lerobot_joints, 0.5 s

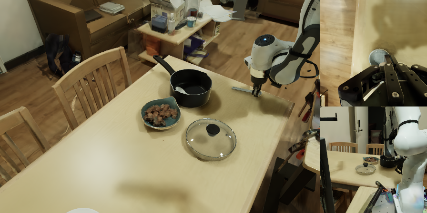R joints 42 32 -30 -147 6 164 7, 387 -1 28, -12 -28 -95, -7 96 -27, 5. Camera 359 1027 800, 35 -63 -69, -86 -50 2
{"j1.pos": 42.2, "j2.pos": 31.8, "j3.pos": -29.6, "j4.pos": -146.9, "j5.pos": 5.7, "j6.pos": 164.1, "j7.pos": 7.1, "grip.pos": 6}

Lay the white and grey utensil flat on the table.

{"j1.pos": 41.6, "j2.pos": 33.8, "j3.pos": -29.4, "j4.pos": -144.5, "j5.pos": 6.1, "j6.pos": 164.9, "j7.pos": 7.6, "grip.pos": 30}
